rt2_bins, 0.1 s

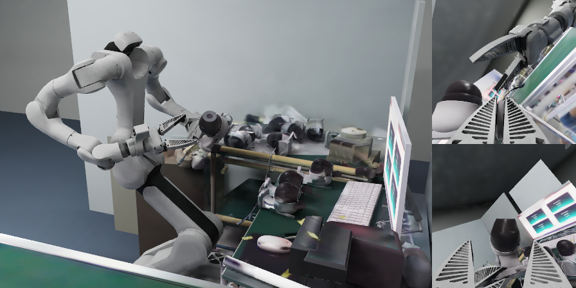R 300 -100 279, 79 56 24, 59 -60 -53, 119. L 302 -48 222, 34 -94 9, -52 -27 -81, 14. Camera 963 -1603 815, -32 88 -34, 94 35 0

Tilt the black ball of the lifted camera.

0 135 131 129 128 125 129 3 128 128 128 128 128 128 255
